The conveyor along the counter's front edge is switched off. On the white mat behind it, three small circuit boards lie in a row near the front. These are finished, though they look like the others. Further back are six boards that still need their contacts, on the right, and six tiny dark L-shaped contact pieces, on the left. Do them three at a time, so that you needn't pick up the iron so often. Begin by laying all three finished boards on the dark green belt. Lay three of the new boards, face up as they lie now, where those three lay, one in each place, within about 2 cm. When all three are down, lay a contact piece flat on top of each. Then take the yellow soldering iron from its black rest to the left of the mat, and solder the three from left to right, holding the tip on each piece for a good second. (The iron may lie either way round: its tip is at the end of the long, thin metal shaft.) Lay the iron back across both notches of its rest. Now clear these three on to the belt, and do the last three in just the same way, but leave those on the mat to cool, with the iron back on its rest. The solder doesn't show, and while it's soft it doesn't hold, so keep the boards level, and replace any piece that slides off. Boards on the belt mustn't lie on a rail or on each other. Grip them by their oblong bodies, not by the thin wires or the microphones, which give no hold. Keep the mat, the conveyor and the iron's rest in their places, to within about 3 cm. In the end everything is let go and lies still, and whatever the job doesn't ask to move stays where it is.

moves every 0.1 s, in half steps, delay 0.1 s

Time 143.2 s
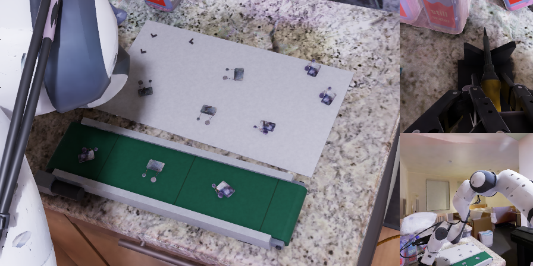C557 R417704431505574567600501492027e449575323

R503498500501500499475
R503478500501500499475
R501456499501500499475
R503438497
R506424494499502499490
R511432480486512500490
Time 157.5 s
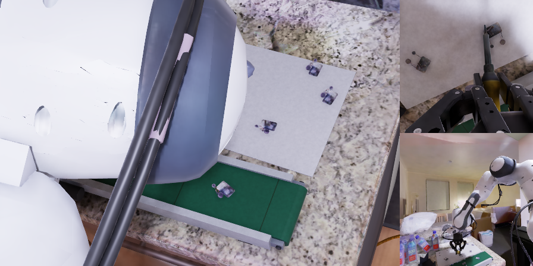C557 R462700391499600500563500422025e472558303

R500486486
R500486486
R500486486
R500486486
R500484486
R500484489
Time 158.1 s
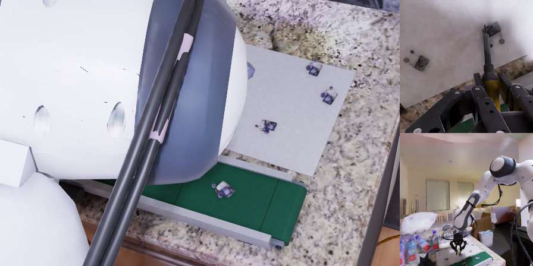C557 R462700390499600500564501423025e472557303

R500486492
R497490494
R497496497
hold
R496504501
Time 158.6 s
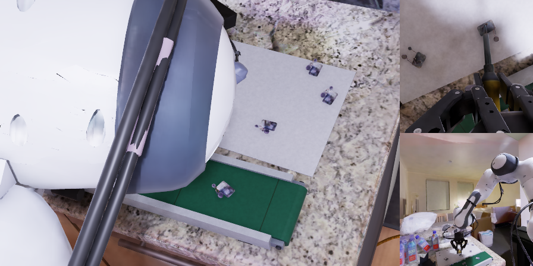C557 R462698389499600500564500423025e471555301

R497504503
R497504503
R497504503
R497504503
R499504501
R500504503
R500504503
R500508503
R501512501497500503490
R501512501
R500510503
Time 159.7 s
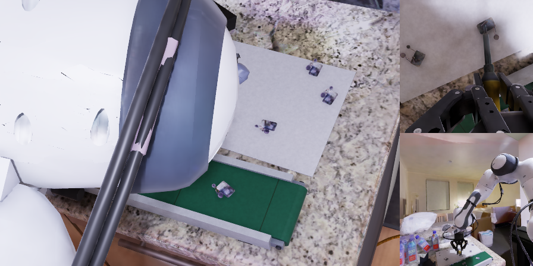C557 R462699388498600499564500423025e471556301

R500506506
R499502507
R500500508
R500498508
R501498507
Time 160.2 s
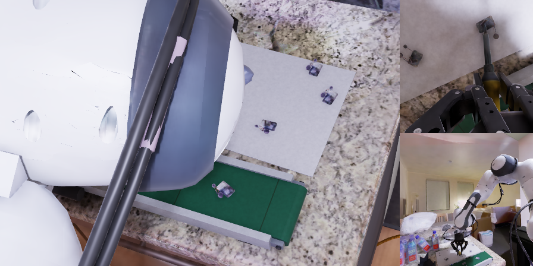C557 R462700388498600499564500423025e472556302

R501500504
hold
hold
hold
hold
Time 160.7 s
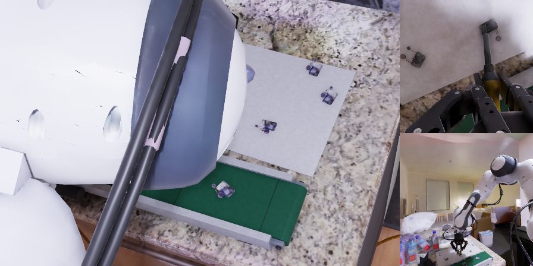C557 R462700389497600499564501423025e472557302

hold
hold
R500502497
R500504494
R500504494
R500502494
R500502494
R499502496
R500502494
R499502496
R499502496
R499502496
R499502496
R499502496
R499502496
R499502496
R499502496
R499502496
R499504496
R499504496
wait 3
R504500501
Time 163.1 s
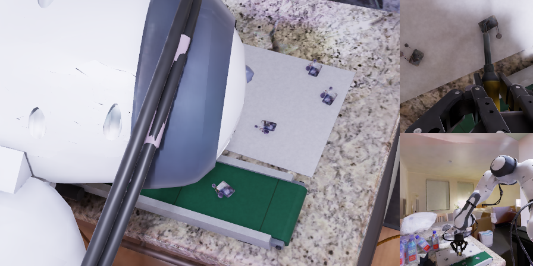C557 R461701388497600498564500423025e472557302

R504500501
R504500501
R504500501
R504500501
R504500501
R504500501
R504500501
R504500501
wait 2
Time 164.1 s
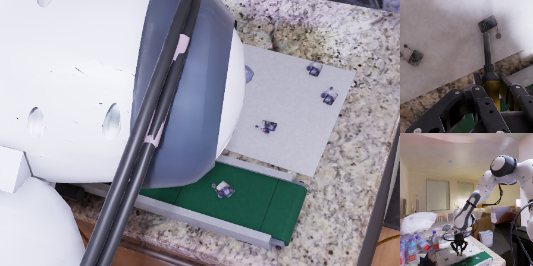C557 R462701388498600498564500423025e472557302

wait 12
R500492506
R504484510501500499490
R507478513503500497490
R507472516
R508472514504500496490
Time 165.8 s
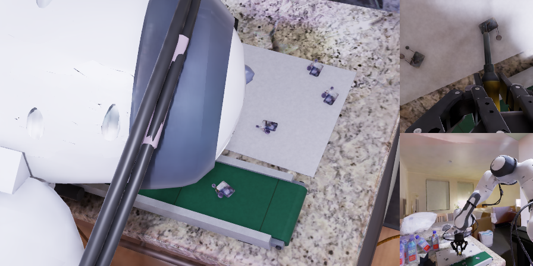C557 R462700389498600500564501423025e472556302

R506474511
R517480500
R527484490
R551488472
R571490458
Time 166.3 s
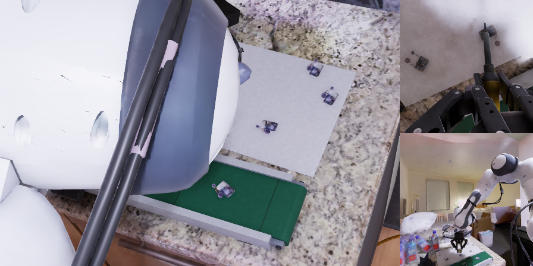C557 R465698390500600501563501422025e472555300

R581492448497498500490
R577490449
R562490455
R537490469
R526492475
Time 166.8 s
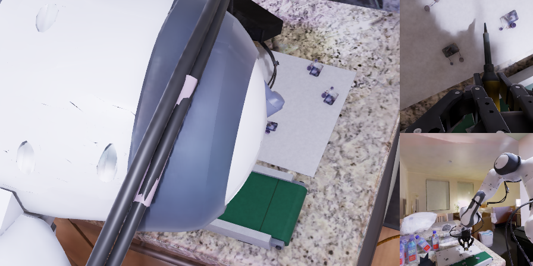C557 R478698383501600500563499422025e474554297

R520492477
R521494479499498504490
R521494479
R517494483
R513498487
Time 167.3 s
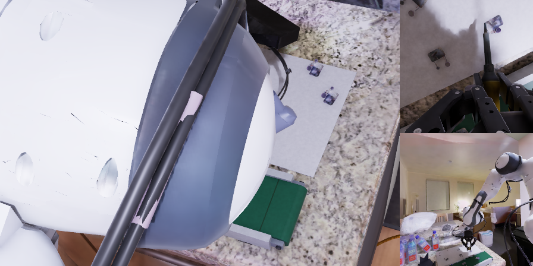C557 R483698379500600499563499422025e475553295

R509502489
R507504490
R506504492
R503504494
R501504496
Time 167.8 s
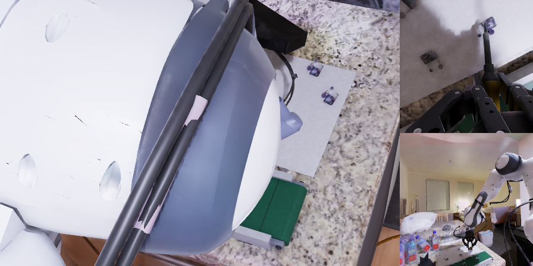C557 R484699378500600499563499422025e476553295

R500504497
hold
hold
hold
hold
hold
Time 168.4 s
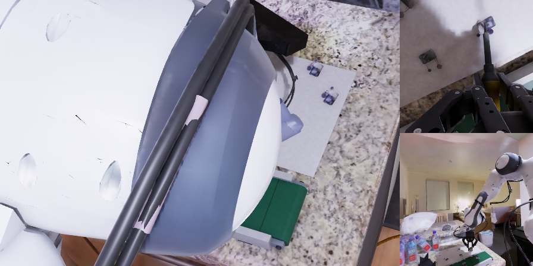C557 R484699378500600499563499422025e476553295

hold
hold
hold
hold
hold
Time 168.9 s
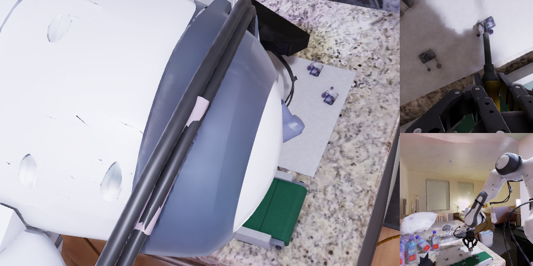C557 R484700378499600499564500423025e476553295

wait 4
R499502499
R497504497
R497506497499500501490
R499506496
R499504496
hold
hold
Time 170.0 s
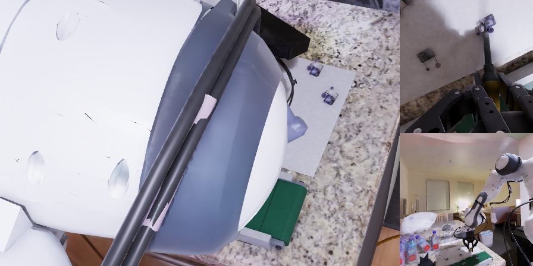C557 R484701377498600499563500423025e477554295

hold
hold
R499502499
R496504499
R496504499
R496502499
R497502500
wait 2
R496504499
R496504499
R496504499
R496504499
R499504499
R499502499
hold
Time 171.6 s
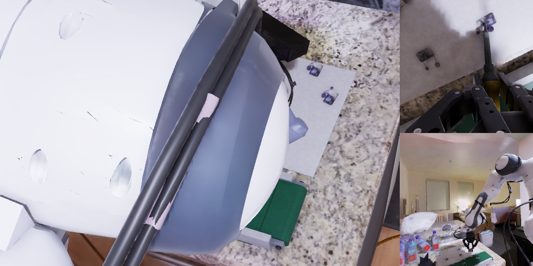C557 R484701377498600499564500423025e477554295

hold
hold
hold
R499504499
R497504497
R497504497
R499504499
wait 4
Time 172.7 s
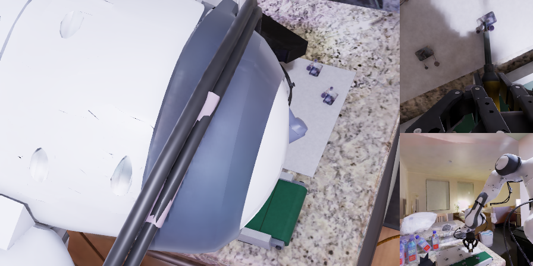C557 R483702377498600499564500423025e477554295

hold
R500502500
hold
hold
hold
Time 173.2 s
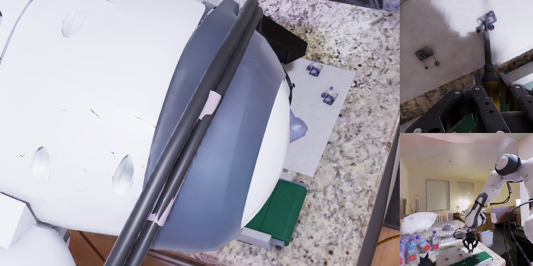C557 R483702376498600498564500423025e477554295

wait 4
R506492506
R508484509501500499490
R511478511503500497490
R515472516504500496490
R515470516504500496490
R517468514504500496490
R516448513507494493490
R511430511509488492490
R489422525511480486490
